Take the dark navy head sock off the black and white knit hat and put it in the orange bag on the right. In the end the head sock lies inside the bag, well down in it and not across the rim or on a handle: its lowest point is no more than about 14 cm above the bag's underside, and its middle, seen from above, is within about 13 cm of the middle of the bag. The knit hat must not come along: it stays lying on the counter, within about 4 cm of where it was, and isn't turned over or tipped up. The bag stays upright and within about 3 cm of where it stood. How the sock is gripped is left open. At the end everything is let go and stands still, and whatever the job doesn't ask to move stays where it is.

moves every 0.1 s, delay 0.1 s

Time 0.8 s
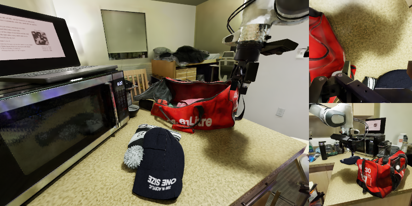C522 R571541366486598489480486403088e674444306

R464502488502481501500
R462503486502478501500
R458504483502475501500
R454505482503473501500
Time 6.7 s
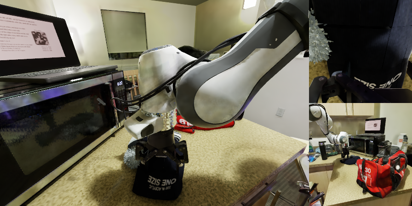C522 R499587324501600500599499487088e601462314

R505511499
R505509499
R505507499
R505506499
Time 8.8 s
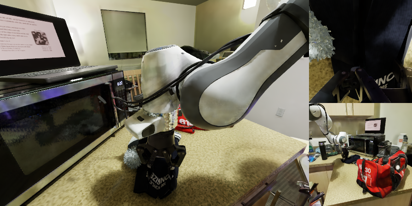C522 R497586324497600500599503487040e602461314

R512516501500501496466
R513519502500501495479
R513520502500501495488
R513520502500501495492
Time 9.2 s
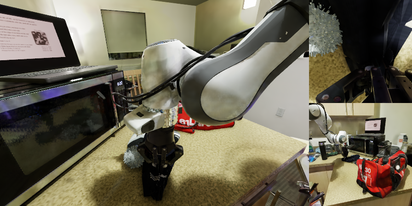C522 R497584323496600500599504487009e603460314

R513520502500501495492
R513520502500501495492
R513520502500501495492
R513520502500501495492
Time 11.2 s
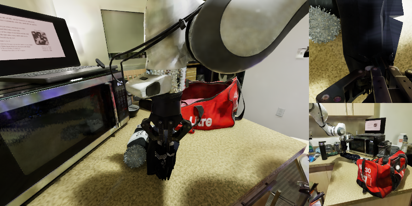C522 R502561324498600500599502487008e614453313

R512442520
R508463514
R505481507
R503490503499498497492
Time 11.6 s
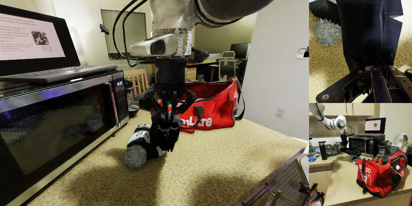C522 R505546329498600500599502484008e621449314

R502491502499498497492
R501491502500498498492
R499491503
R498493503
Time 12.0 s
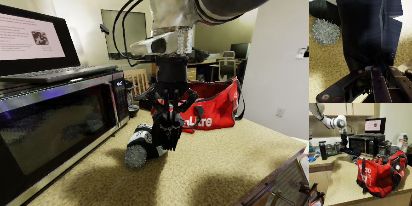C522 R506546329500600500599500485008e621449314

R499495502
R499498502
hold
hold
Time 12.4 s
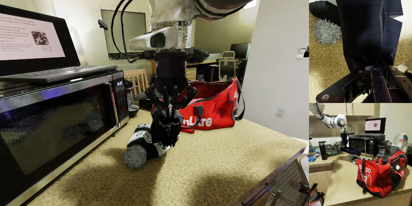C522 R506544329500600500599500486008e621449314

R500502500
hold
hold
hold
hold
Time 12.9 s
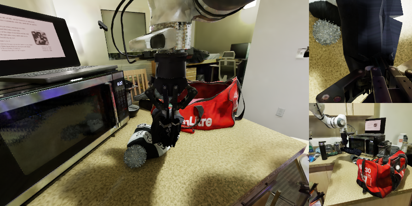C522 R506544329500600500599500486008e621449314

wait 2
R503493512500505500492
R507487525500510500492
R510480537500515500492
R510482530499513500492
R512479529499516500492
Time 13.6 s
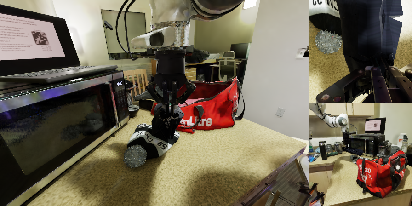C522 R506542337500600501598500479008e622449315

R514478528499519500492
R514479525499519500492
R515479530499522500492
R515479532499524501492
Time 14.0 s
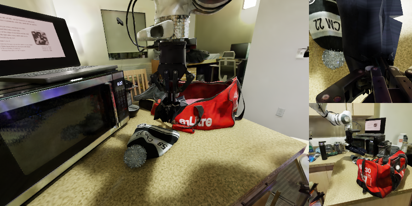C522 R509537348500600501594500465008e623448317

R513482525498521501492
R513483527498522500492
R513483529498524500492
R510486520498520500492
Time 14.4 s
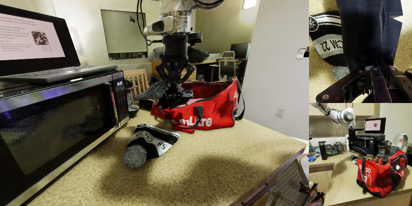C522 R513533359500600502585501447008e625448319

R510486524498522501492
R511487527498524501492
R508489519498520501492
R509489523497522501492
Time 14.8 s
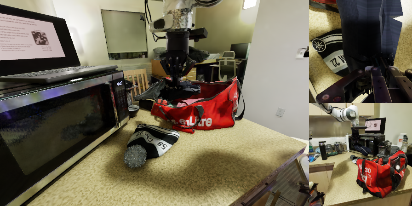C522 R516529369501600502573501432008e625448320

R509489526497524501492
R510490532497528501492
R510491538497530501492
R509493540497530501492
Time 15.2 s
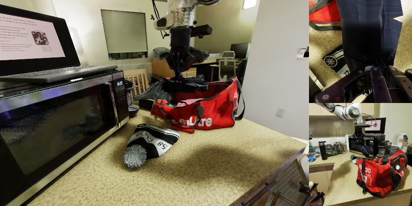C522 R520526379500600502557502418008e626448322

R508495541497530501492
R503497527497523500492
R502498527497522500492
R502499529498524501492
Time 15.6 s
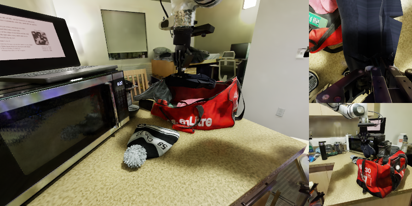C522 R524524392501600502534502406008e624449325

R501499523498520501492
R503499528498521501492
R505499532497522501492
R503499529497520501492
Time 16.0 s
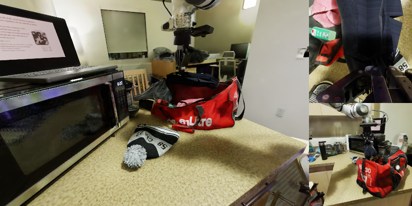C522 R526524401501600502517502401008e622451328

R504500533497520501492
R504501536498521501492
R503501536498521501492
R504505538498519501492
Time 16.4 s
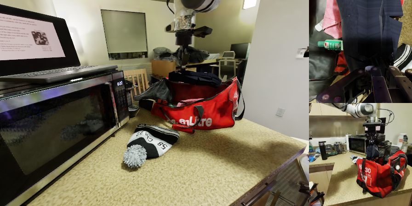C522 R530524412501600502499502400008e620453332

R504509539498517501492
R505513541498515501492
R501511531498512501492
R499520524498508501492
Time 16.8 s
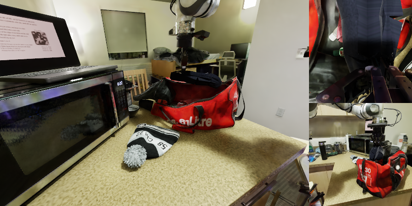C522 R534527425501600502485502401008e616457337

R497529518498506501492
R497537517498504501492
R495530514499503502492
R495534512499503503492
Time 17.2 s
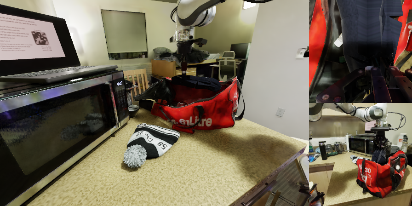C522 R535535431503600500481501402008e613460341

R495538509499502504492
R496542506500501504492
R497537504499500504492
R498534502499500503492
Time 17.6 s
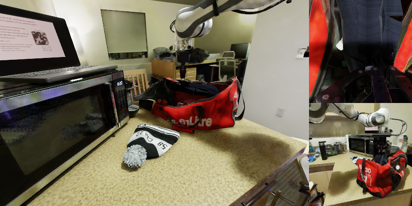C522 R535545434503600501479501402008e611463343

R498529501499500504492
R498525501499501504492
R498522501499501504492
R498519500499501504492
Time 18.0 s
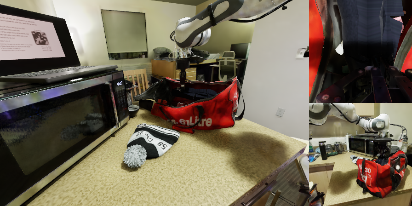C522 R536554435504600500479501402008e609465344

R498516500499500504492
R497514499499500504492
R497513498499500504492
R497513498499501504492
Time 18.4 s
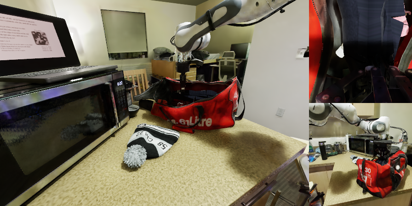C522 R537558436504600500479501402008e608466345

R497513498499501504492
R497511498499501504492
R497508498499500504492
R496505498499500504492
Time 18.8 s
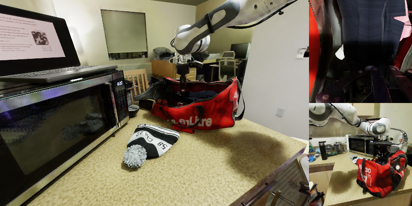C522 R537561437504600500479501402008e608467345

R496504497499500504492
R496503497500501504492
R496503497500501504492
R497503497499501504492
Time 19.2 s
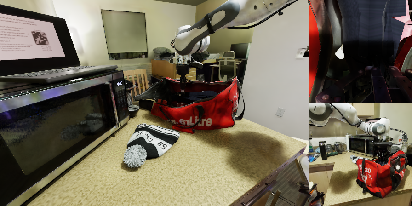C522 R536561437503600501479501402008e608467346

R499501496
R501499497
R501498497
R501497496
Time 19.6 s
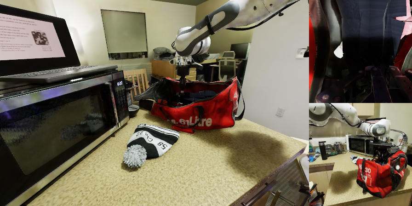C522 R536562437500600500478500402008e608467346

R501498497
R501498498
hold
hold
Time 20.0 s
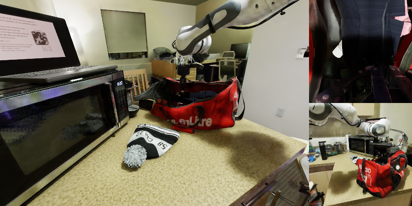C522 R536562436500600499478499402008e609466345

hold
hold
hold
R500501501501500499540
R500501501501500499540
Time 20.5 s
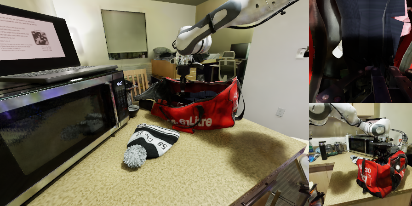C522 R536562436499600499478499402009e609466345

R500501501501500499540
R500501501501500499531
R500501501501500499522
R500501501501500499514
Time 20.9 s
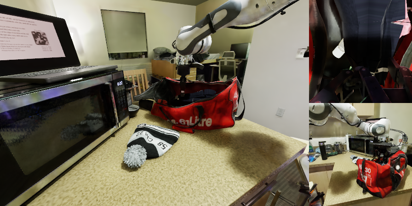C522 R536562436499600499478499402041e609466345

R500501501501500499505
hold
R501501502
R501500502
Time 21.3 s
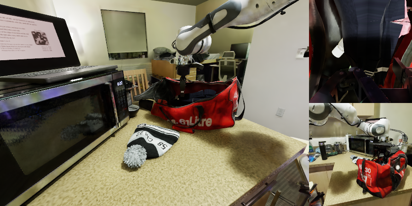C522 R536562436500600500479500402050e609466345

hold
hold
hold
hold
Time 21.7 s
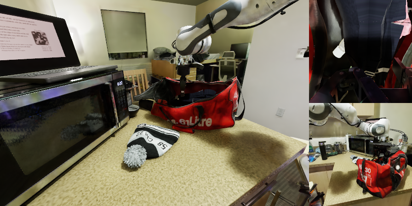C522 R536562436500600500479500402050e609466345

R500477499
R500453498
R506431494
R513417488
R525416482
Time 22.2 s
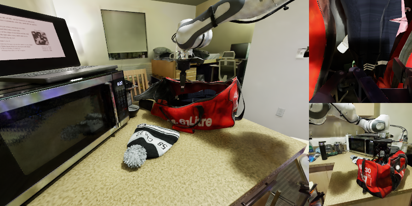C522 R536552437500600502479502402050e611464344

R534421477
R544430473
R550438469497500499500
R540460472497500500500
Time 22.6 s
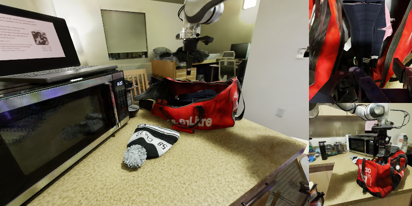C522 R544528434500600503479503402050e620456339

R526478476497500500500
R514493482497500500500
R507501486497499499500
R504503489497499498500
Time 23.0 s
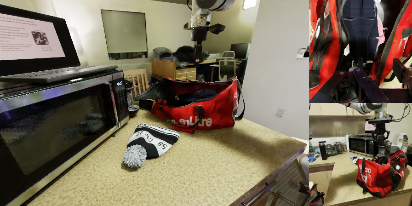C522 R552520430499600502478502402050e627451334

R503501491
R503498493
R502496496
R502496498
